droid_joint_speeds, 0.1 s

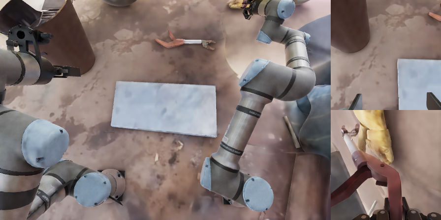R joints 68 -26 45 -155 -56 87, 1017 -412 146, 76 29 -57, -64 21 -74, 19. L joints 73 -127 112 -102 -81 -17, 371 373 419, 48 2 -88, 2 -100 -1, 88. Camera 67 27 920, 34 2 -94, 2 -100 -1

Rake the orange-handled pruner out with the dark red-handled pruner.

[0.03, -0.20, 0.04, 0.42, -0.03, 0.01, 1.00, 0.00, 0.00, 0.00, 0.00, 0.00, 0.00, 0.00]
